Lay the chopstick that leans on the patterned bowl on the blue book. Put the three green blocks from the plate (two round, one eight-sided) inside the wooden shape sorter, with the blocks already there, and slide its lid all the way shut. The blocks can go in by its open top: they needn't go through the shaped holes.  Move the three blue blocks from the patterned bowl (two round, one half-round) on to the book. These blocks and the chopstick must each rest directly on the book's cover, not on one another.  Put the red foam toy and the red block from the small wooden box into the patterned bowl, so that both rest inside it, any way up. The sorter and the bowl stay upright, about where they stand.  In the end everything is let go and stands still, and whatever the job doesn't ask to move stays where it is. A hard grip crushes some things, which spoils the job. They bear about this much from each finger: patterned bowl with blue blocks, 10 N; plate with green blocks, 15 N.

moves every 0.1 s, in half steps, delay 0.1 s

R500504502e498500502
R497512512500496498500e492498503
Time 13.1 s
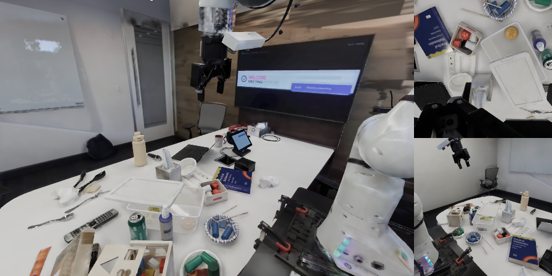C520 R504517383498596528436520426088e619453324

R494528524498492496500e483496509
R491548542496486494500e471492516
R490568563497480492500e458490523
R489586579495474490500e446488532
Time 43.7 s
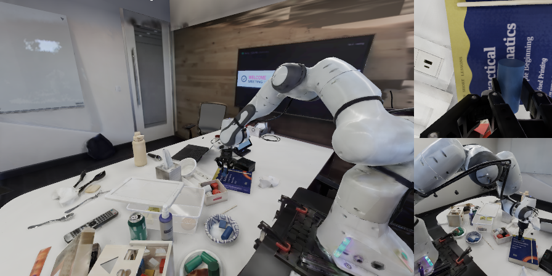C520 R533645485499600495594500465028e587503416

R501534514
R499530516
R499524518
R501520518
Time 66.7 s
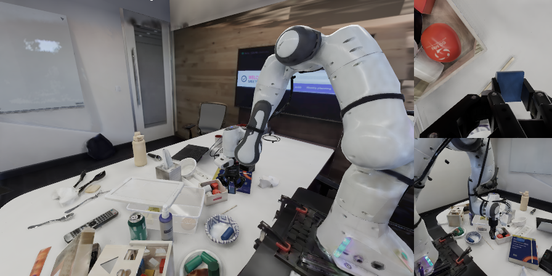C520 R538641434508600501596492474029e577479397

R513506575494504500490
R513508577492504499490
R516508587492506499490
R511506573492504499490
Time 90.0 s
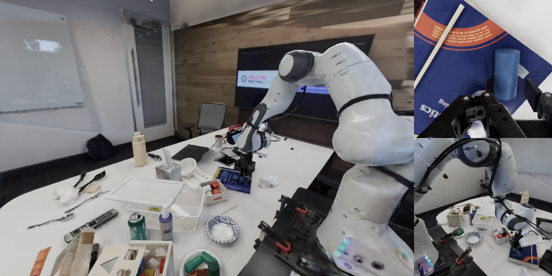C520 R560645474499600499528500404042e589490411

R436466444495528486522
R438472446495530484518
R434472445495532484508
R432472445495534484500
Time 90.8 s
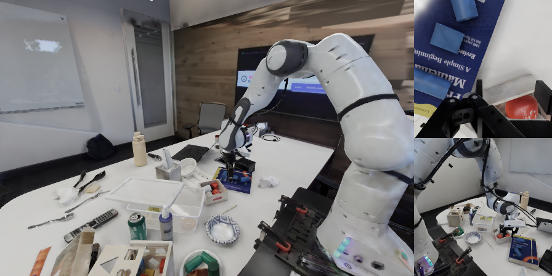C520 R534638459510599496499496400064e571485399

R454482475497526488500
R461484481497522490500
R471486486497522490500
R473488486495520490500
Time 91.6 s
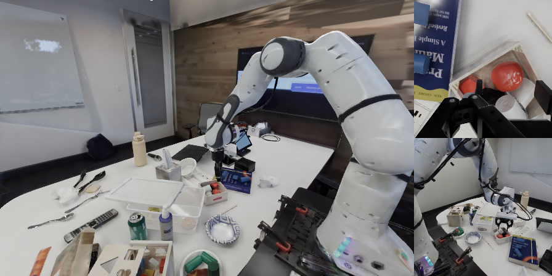C520 R522635453514599492484495401064e564485394

R488500501498510494500
R488502503498510494500
R484502501498510494500
R484504501498510494500
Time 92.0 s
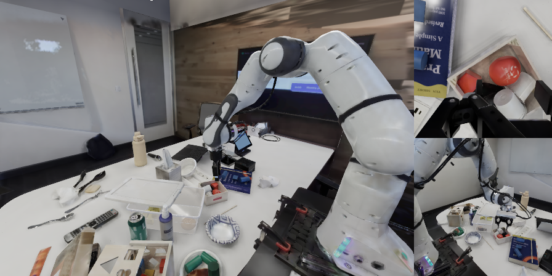C520 R519634452514599492481495402064e563485393

R488504501498510494500
R494506502498508494500
R500508504498506494500
R502508504496506494500
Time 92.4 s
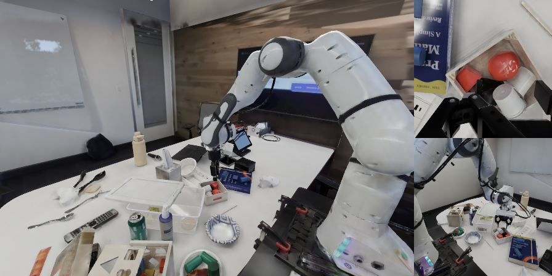C520 R518633452514599493479496402064e563486393

R502508504496506494500
R502506502496506494500
R500506502498504496500
R498504502
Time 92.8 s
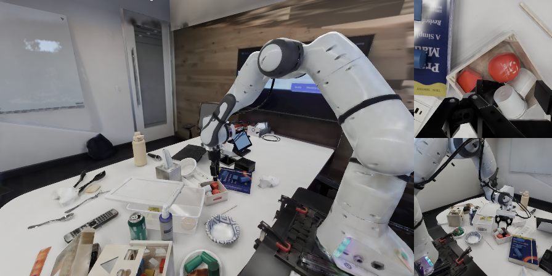C520 R518634452515598491477495403064e562486393

hold
hold
hold
hold
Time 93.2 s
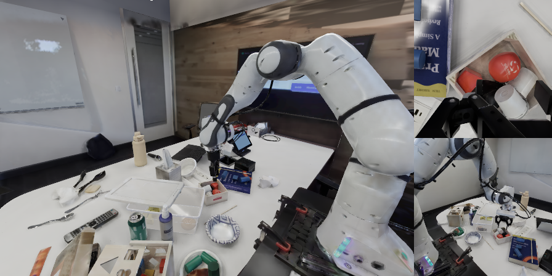C520 R518634453516598491477495403064e561487393

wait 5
R498518504504498500506
R495536508508496503506
R500566506510494503500
R502586506512492501500
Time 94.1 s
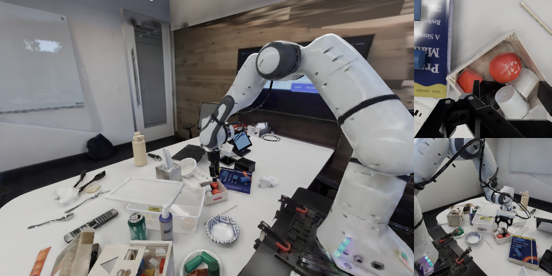C520 R517636453516598492477495403070e561488394

R504578504510492501500
R506574504510492501500
R503562508508494501500
R501544514508494501500
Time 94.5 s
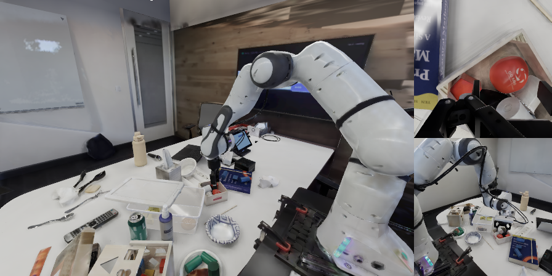C520 R519648451516598494479497402070e557495395

R501540516508494501500
R501538516508494501500
R501534514506494500500
R501532510506494500500
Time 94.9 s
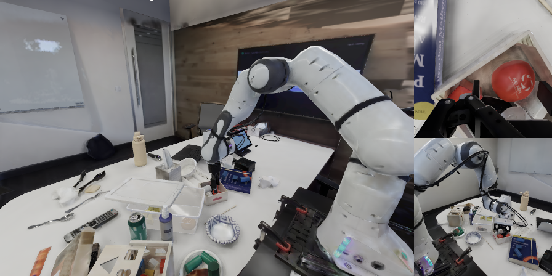C520 R520652451516598494479498402070e556498396

R501530508504494500500
R503528508504494500500
R503526508504494500500
R504526506504494500500
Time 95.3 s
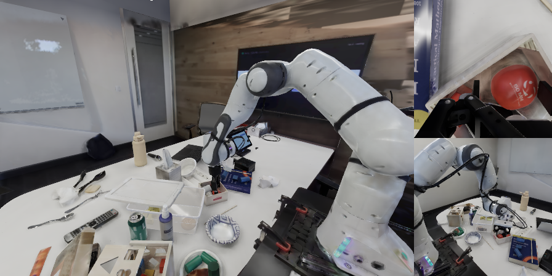C520 R521655450517598494479497402070e556500397

R506524506504494500500
R503520508504496500500
R501516508504496500500
R499512510504494500500
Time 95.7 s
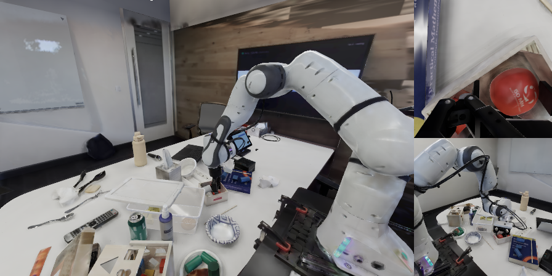C520 R521657450518598493479497402070e555501398

R499510510504494500500
R499510510504494500500
R499510510504494500500
R499508508504496502500
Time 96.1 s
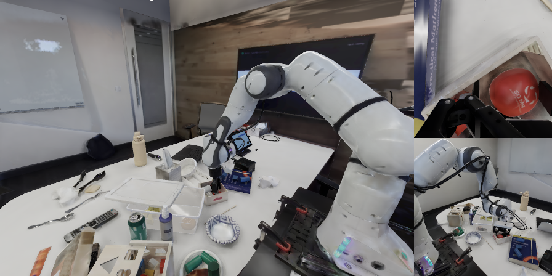C520 R521658450518598494480498402070e555502398

R499506508
R500504504
hold
hold
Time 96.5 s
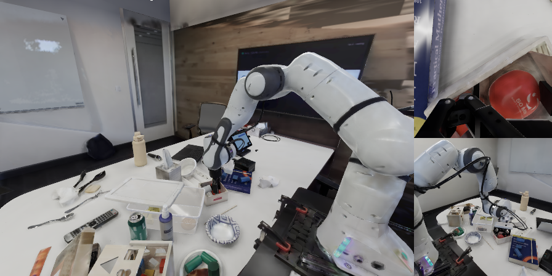C520 R522659451518598496482499402070e555503398

R496498498
R496498496
R496498496
R498498496
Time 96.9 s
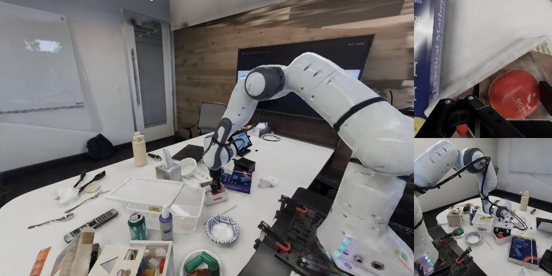C520 R522659452517598496481499402070e555503398

hold
hold
hold
R500498500500500500460
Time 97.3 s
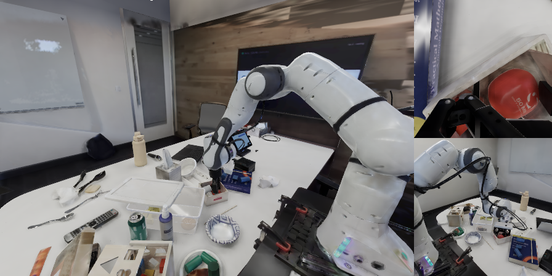C520 R521659451517598495481499402070e555503398

R500498500500500500460
R500498500500500500460
R500498500500500500460
R500498500500500500460
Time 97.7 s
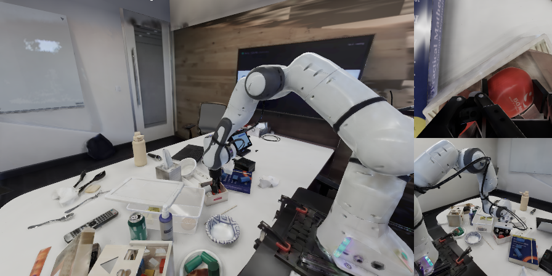C520 R521659451517598495481499402053e555503399

R500498500500500500460
R500498500500500500460
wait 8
R507478492498500498490
R511460487496500496490
R513430485496502496490
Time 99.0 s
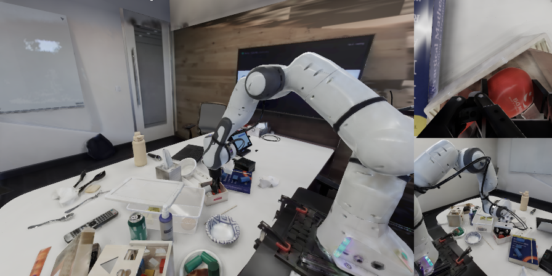C520 R521658452517598496481499402053e556501398

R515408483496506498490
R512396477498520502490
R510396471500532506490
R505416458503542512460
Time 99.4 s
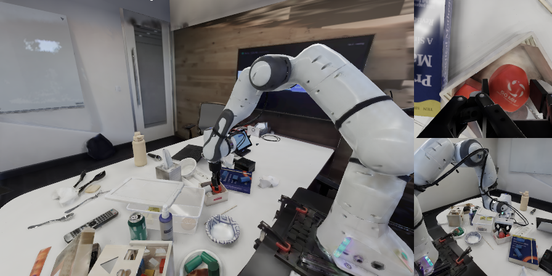C520 R520645453515599497475501403044e559493395

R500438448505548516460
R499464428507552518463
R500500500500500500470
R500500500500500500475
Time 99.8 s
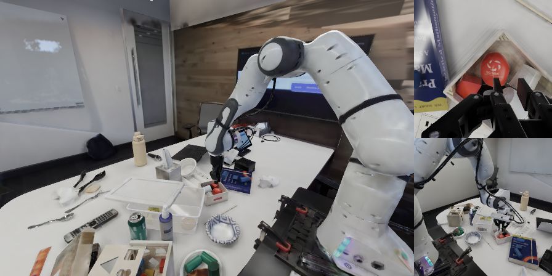C520 R519638449508600498458501409019e562485392

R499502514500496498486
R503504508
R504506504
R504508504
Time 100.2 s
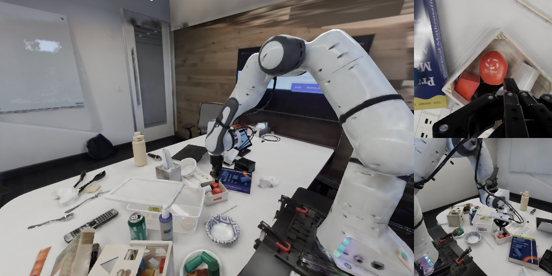C520 R518638449508600498459502409000e562485391

R508508503496494496540
R512510501492486495540
R510514507492478495540
R505516512492472495540
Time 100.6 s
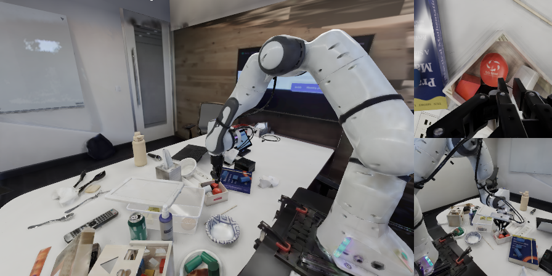C520 R520638449509600497462501407024e562485392

R501516518492470495536
R499516514494476496527
R495516514494478498517
R495516512494478498507
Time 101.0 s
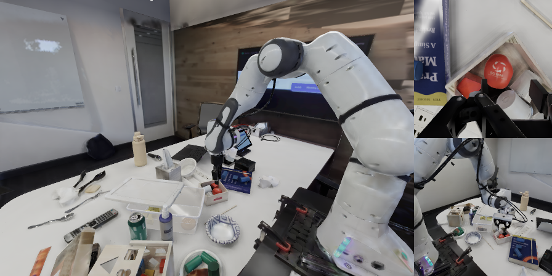C520 R520638451510599497472500404057e562486393

R495514508494482498500
R496512504494488498500
R496510502496492500500
R496510500496494500500
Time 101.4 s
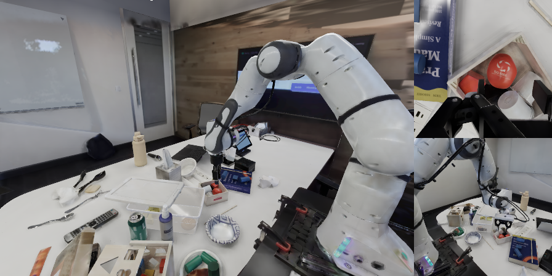C520 R520639453511599497478499402060e562487394

R496510498496494500500
R496510498
R498508500
R498506500
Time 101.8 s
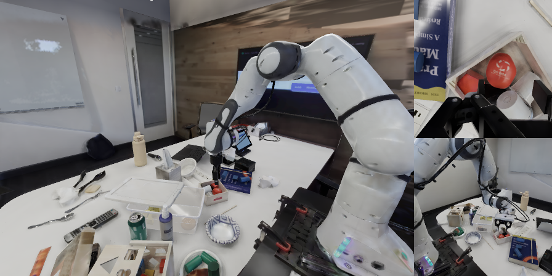C520 R519640452511599496480498402060e562488395

hold
hold
hold
hold
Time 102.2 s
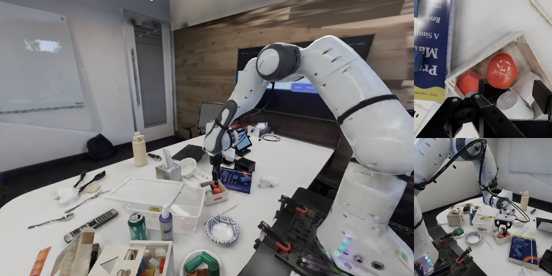C520 R519640452511599495481497402060e562489395

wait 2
R498512504504500500500
R495528510508500503500
R497552510510500503500
R497568508510502503500
R499562508510502503500
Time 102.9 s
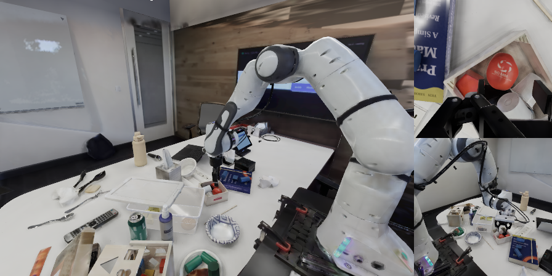C520 R519643452511599496482498402060e561490396

R499558508510502503500
R499550512510502501500
R497538514508504501500
R499532512508504501500
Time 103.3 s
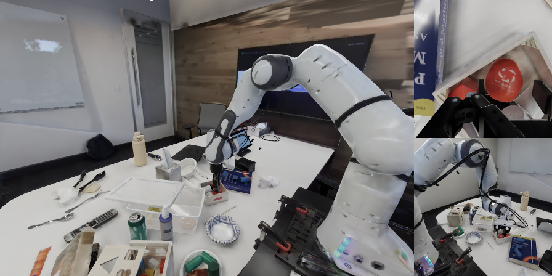C520 R520652451511599497483499402060e559496398

R499528512508504501500
R501524510508504501500
R503522510506504500500
R503520510506504498500
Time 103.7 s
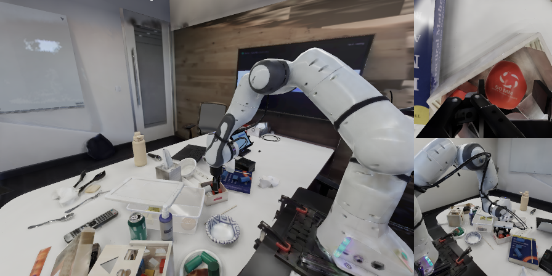C520 R520655451511599497482498402060e558499399

R503520510506504498500
R503522508506504498500
R503518508506504498500
R501512510506504500500
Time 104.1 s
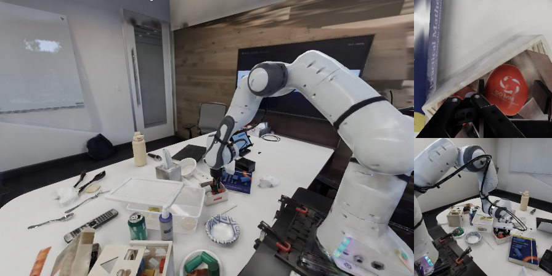C520 R521658450512599496482498402060e558501400

R501506512506504500500
R499504512506504500500
R499502512506504500500
R501502512506504500500
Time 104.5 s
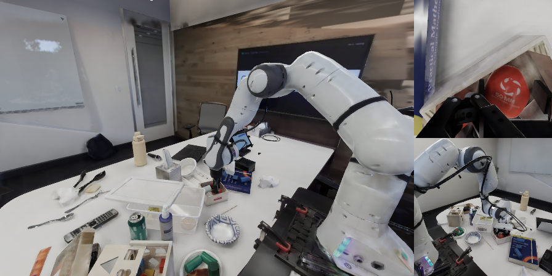C520 R521659451512599496482498402060e558501400

R501504510506502500500
R500504506
hold
hold
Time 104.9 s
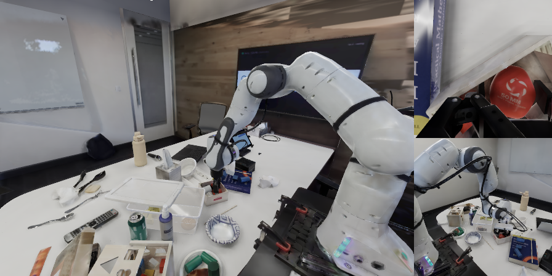C520 R521659452511599498481500402060e557502400

hold
hold
R504498500
R504498500
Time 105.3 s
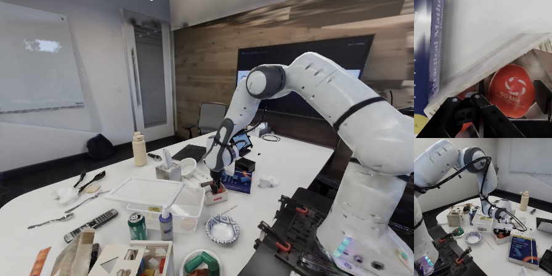C520 R521659452511599499481501402060e557502399

hold
hold
hold
hold
R500498498500500500460
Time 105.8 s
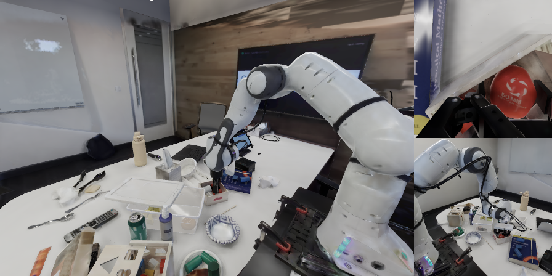C520 R521659452512599499481501402060e557502399

R500498498500500500460
R500498498500500500460
R500498498500500500460
R500498498500500500460
